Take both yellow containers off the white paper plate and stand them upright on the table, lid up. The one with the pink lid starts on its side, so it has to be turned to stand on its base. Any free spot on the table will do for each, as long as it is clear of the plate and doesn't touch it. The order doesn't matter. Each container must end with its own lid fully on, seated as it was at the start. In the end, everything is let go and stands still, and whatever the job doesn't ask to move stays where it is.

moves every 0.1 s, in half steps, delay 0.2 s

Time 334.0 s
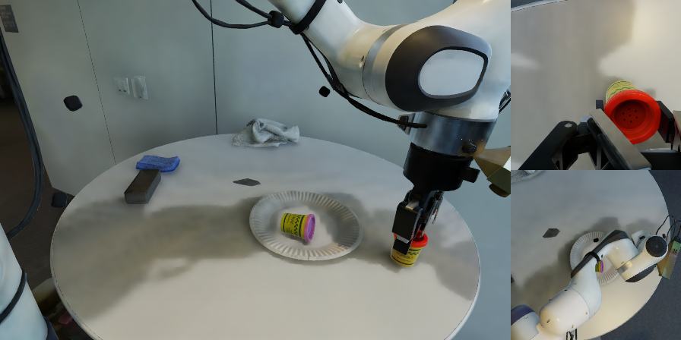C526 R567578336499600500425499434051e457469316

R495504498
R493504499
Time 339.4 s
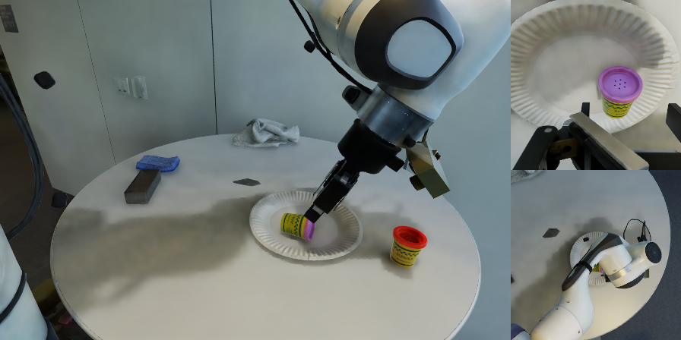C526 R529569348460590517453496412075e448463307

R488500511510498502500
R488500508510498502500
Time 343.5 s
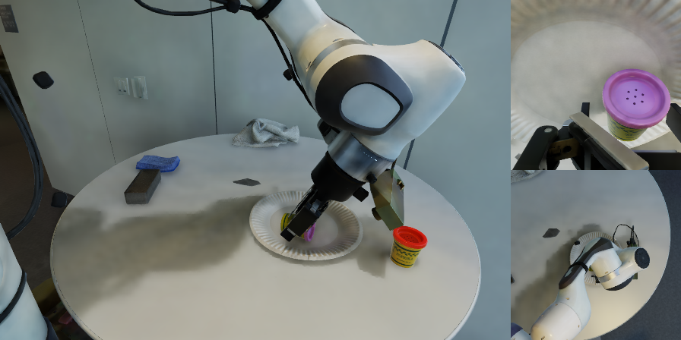C526 R520583353459589522453500412075e448463308

hold
hold
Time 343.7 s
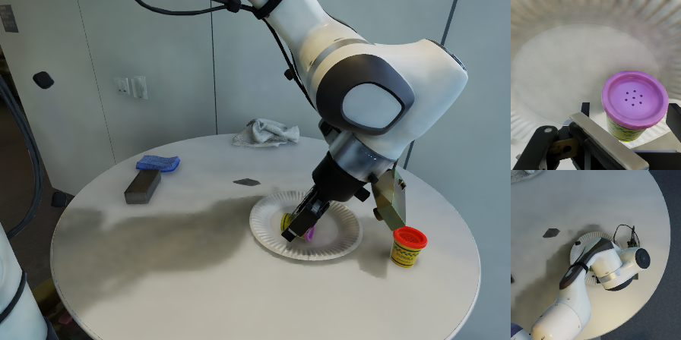C526 R521583352459589522453500412075e448463308

hold
hold
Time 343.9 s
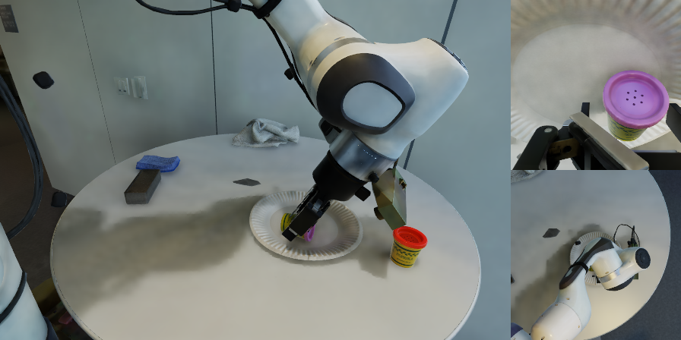C526 R521582353459589522453500412075e448463308

hold
R497500499501500502460
R497500499501500502460
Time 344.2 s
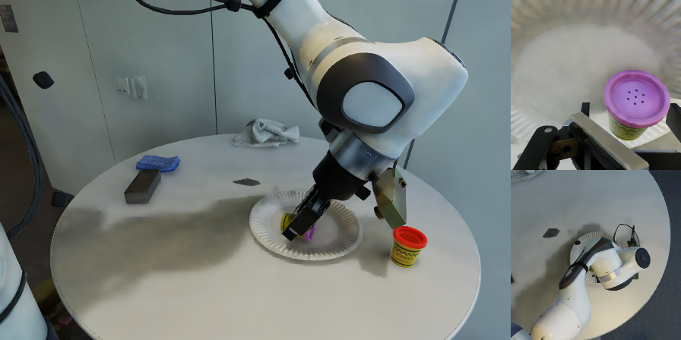C526 R521582353459589522453500412075e448463308

R499500498501500502460
R499498498500500500460
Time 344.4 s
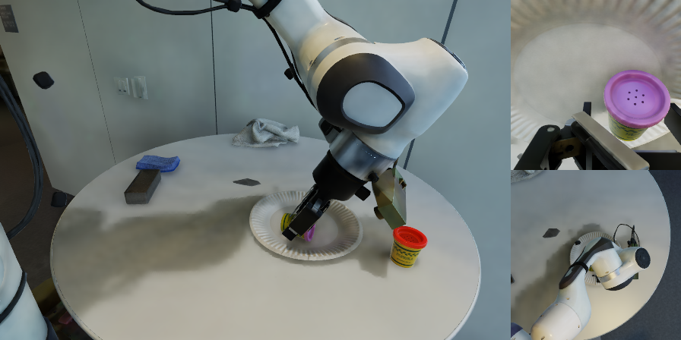C526 R521582353459589522453500412067e448463308

R499498498500500500460
R499498498500500500460
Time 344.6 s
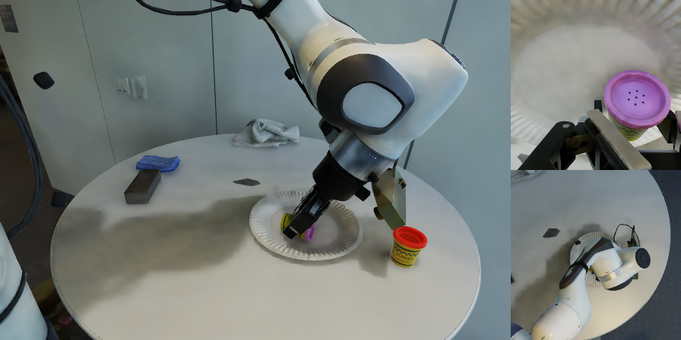C526 R521583353459589522453500412049e448464308

R497498499500500500463
R497498499500500500463
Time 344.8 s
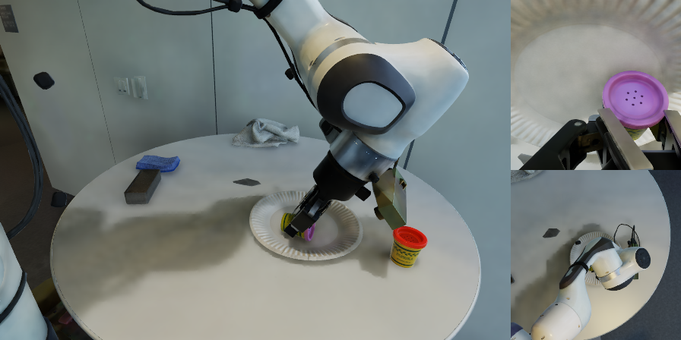C526 R521582353459589522453500412038e448464308

R497498499500500500463
hold
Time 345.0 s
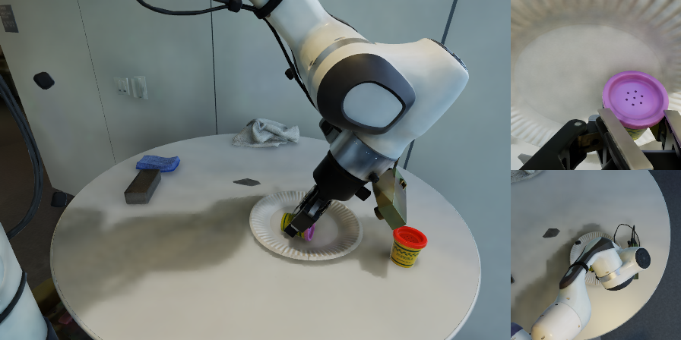C526 R521582353459589522453500412038e448464308

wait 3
R500476500498500496490
R500452500496500493490
R507430514488500481490
R515416528482502469490
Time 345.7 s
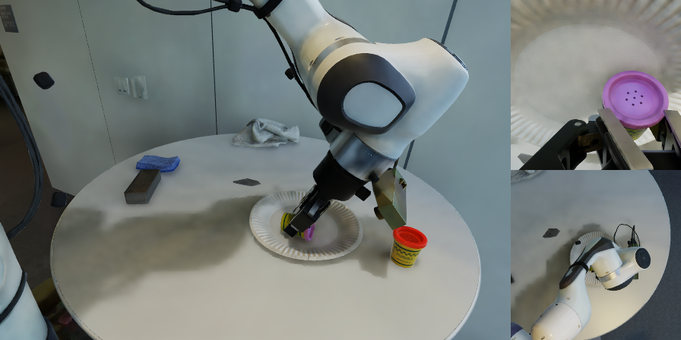C526 R521582353459589522453500412038e448463308

R519424549476502458490
R527440565477502451490
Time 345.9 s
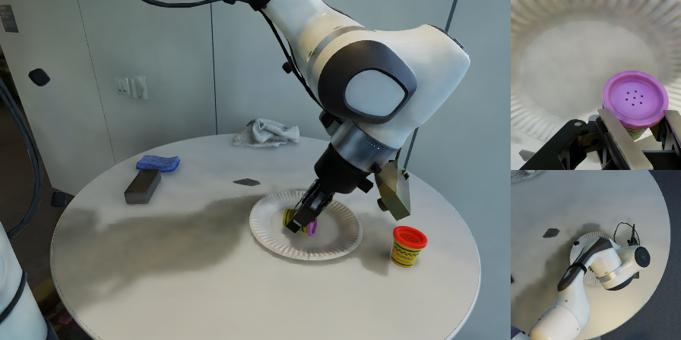C526 R522578353462590519454500411038e446463306

R530464570476504449490
R530484568476504449490
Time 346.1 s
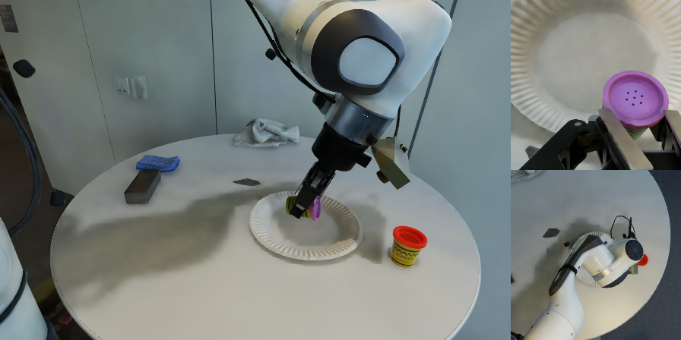C526 R524572356470595513455499411038e442461303

R531500565476504449490
R532504562479504450490
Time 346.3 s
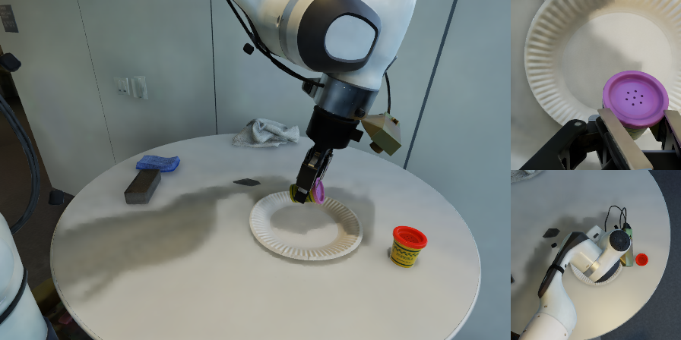C526 R526569361482598507455498411038e440461302

R530504563479504450490
R533502564481504449490
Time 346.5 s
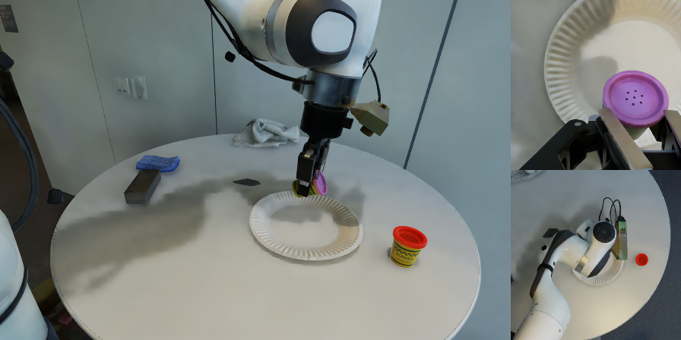C526 R529568367496600499455497411038e439461304

R534504566481504449490
R536506569481502449490
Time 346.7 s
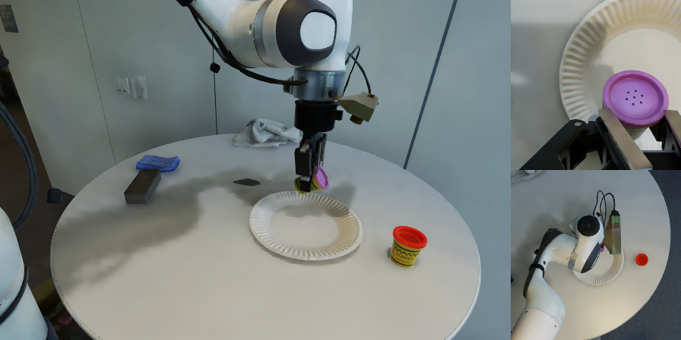C526 R531568369505600494454497411038e438461305

R537508571481502451490
R539506576481502451490
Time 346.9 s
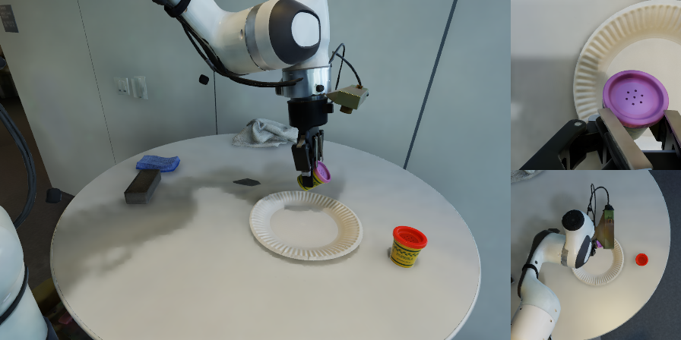C526 R533568374520597486454497411038e438461307

R542504582481502451490
R545502587481500451490
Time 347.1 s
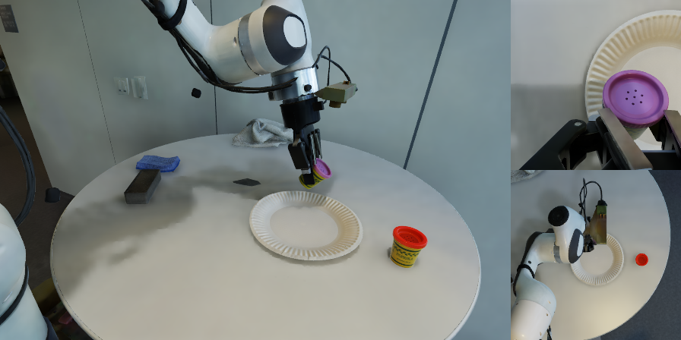C526 R535568377531593480454496412038e439461310

R546502589481500449490
R545504587479502450490
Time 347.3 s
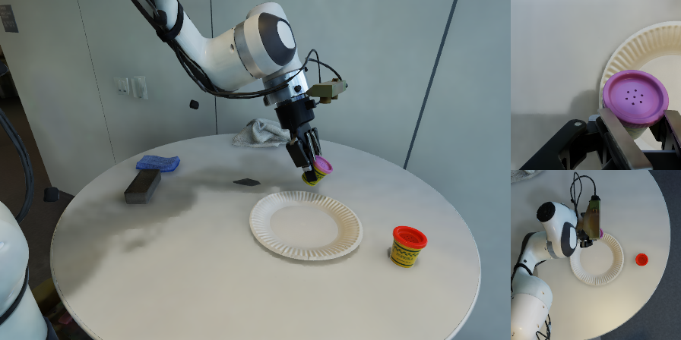C526 R537568381539589477454497411038e440462313

R543512588480502452490
R541518584482502456490
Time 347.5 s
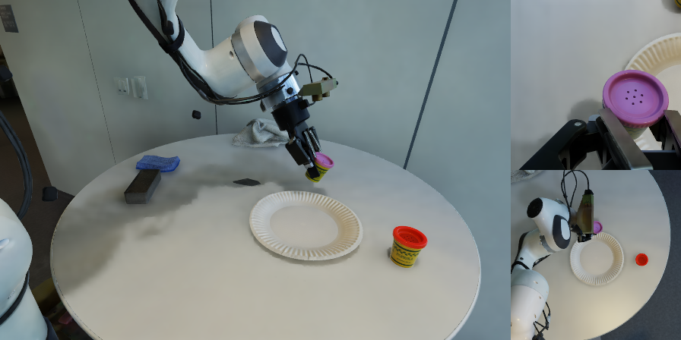C526 R540568386549583472454498411038e441464318

R534520575486502464490
R526528559490502472490
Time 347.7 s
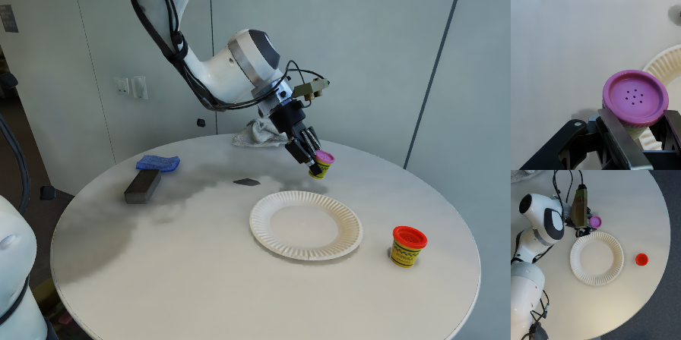C526 R543569390558575467454497411038e443466324

R521530545493500477490
R516528535496500479490
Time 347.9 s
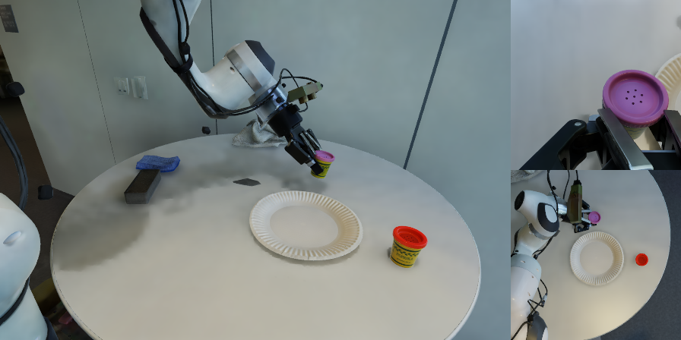C526 R545571395564567464453497412038e445469331

R510526528498500483490
R507522526499500485490
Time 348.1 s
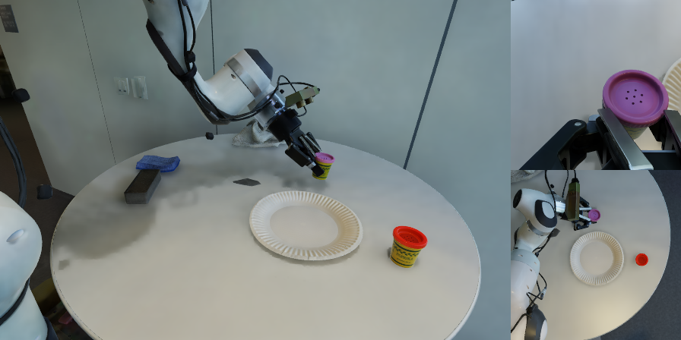C526 R546573396566565462453497412038e445471334

R504518525498500488490
R504518525498500488490
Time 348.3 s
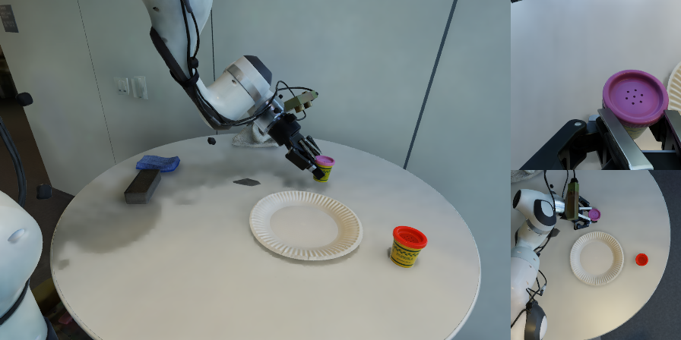C526 R547575397568562461453497412038e446472336

R504518525498498488490
R504518525501498488490
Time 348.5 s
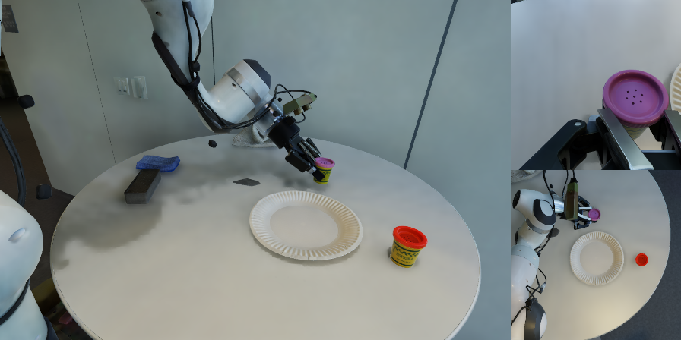C526 R547576397569561461452497412038e446473337

R502514521502498490490
R501508520503500492490
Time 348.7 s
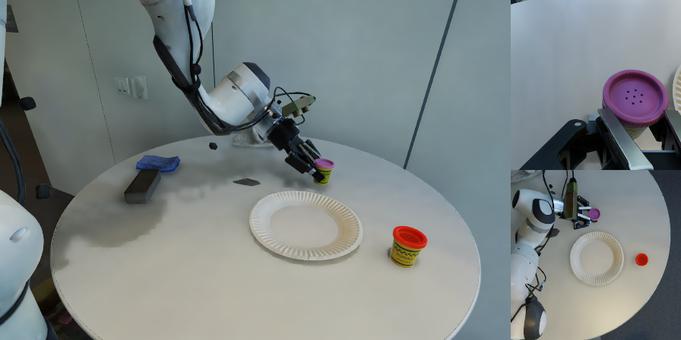C526 R547577398570559460452497412038e447474339

R501504520503500492490
R500502518503498494490
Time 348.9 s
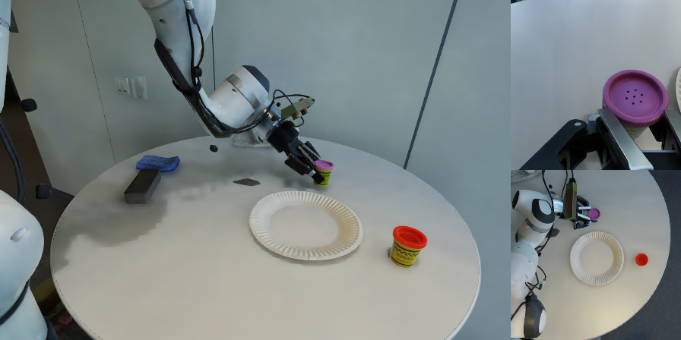C526 R547578398571558460452497412038e447475339

R498502519502498495490
R498502519502498495490
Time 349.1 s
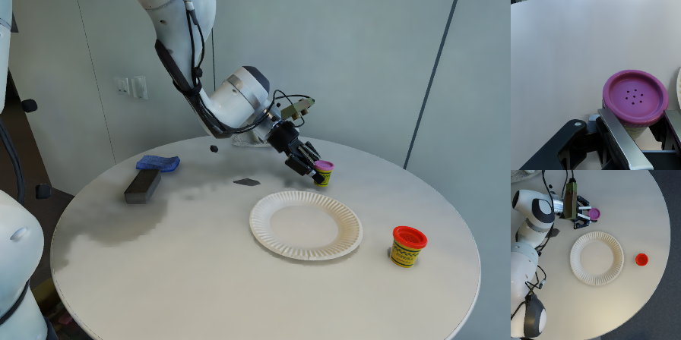C526 R548578398571558460452497412038e447475340

R499504516
R499504512
